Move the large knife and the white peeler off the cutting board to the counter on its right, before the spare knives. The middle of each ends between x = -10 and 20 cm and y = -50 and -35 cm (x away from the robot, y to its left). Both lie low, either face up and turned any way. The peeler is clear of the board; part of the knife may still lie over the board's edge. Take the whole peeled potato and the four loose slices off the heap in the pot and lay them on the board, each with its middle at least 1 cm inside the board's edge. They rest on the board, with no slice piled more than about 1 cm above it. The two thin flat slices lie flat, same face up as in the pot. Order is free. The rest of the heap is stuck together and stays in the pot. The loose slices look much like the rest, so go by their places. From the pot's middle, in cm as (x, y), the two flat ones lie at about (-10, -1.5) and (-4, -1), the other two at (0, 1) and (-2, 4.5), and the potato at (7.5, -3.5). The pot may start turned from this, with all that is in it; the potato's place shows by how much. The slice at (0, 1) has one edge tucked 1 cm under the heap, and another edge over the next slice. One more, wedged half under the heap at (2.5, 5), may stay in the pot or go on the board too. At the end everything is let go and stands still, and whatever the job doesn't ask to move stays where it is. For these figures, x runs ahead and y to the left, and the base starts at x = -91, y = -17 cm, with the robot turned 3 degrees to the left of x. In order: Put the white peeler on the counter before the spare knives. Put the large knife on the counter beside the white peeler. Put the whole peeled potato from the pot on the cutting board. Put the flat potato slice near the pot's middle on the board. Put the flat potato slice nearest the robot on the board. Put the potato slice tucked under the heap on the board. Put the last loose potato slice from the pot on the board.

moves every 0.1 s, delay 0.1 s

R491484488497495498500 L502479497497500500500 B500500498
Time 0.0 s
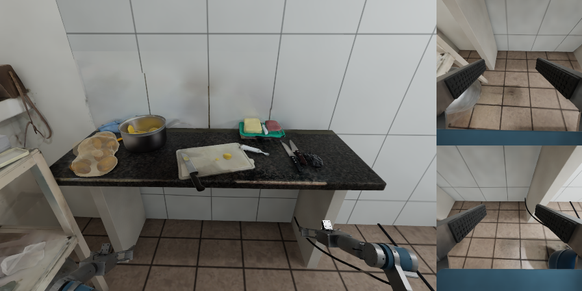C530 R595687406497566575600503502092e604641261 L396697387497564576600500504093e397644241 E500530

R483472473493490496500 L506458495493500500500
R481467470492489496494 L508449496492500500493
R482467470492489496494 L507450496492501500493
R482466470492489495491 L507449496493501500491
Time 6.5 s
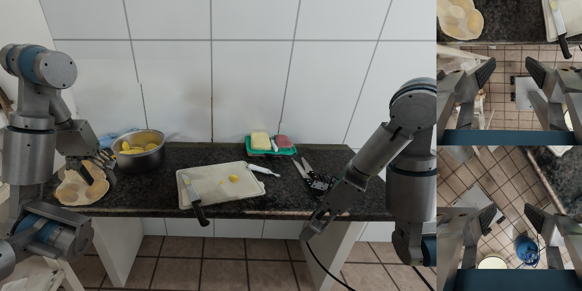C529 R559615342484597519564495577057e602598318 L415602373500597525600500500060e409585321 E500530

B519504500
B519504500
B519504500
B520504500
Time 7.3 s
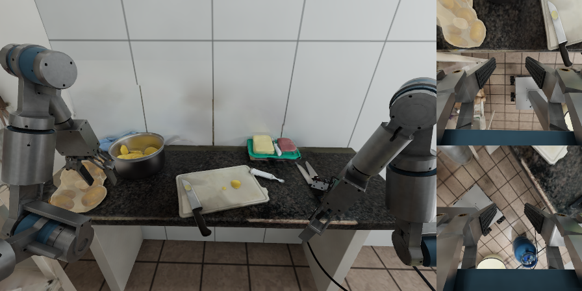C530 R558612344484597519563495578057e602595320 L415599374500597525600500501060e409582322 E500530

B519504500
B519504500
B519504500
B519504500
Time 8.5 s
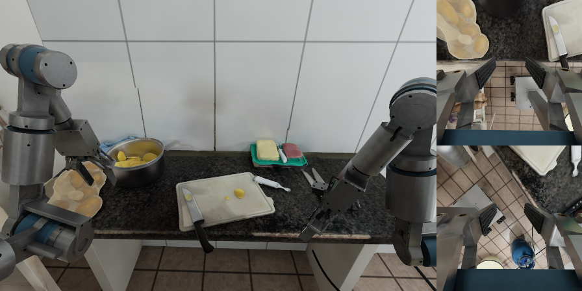C530 R558618341484597519563495578057e601600318 L414604371500597525600500501060e409587319 E500530

B519505500
B519505500
B519504500
B519504500
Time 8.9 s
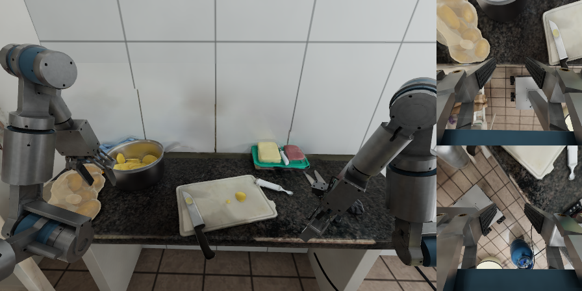C529 R558617341484597519564495577057e601599317 L414603372500597525600500500060e409586319 E500530

B519504500
B520504500
B520504500
B520504500
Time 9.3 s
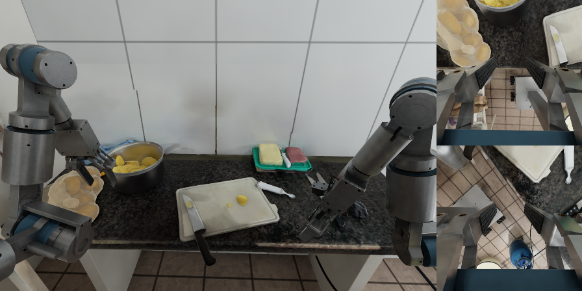C530 R556617342484597519563495577057e599599317 L412603372500597525600500500060e407586320 E500530

B519505500
B519505500
B519505500
B519504500
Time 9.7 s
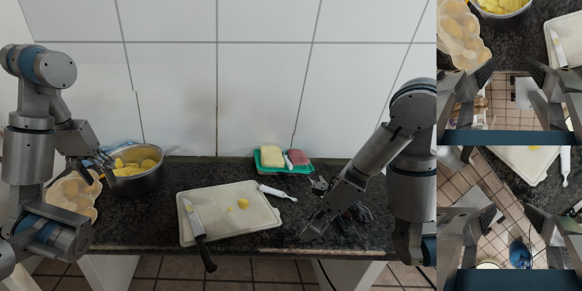C530 R556617339484597519563495577057e599599315 L412603370500597525600500500060e407586317 E500530

B519504500
B519504500
B519504500
B520505500
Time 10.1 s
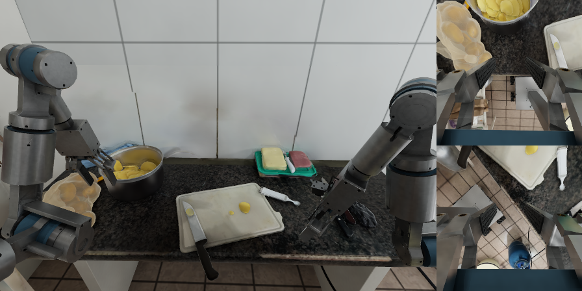C530 R558616340484597519563495577057e601598316 L414602370500597525600500500060e409585318 E500530

B520505500
B520505500
B519504500
B519504500
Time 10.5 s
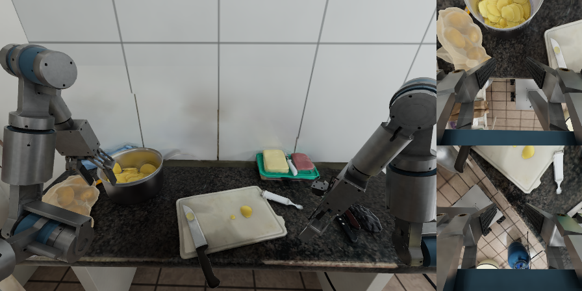C530 R559616341484597519563495578057e602598317 L415603371500597525600500501060e410585318 E500530

B519504500
B519504500
B519505500
B519505500
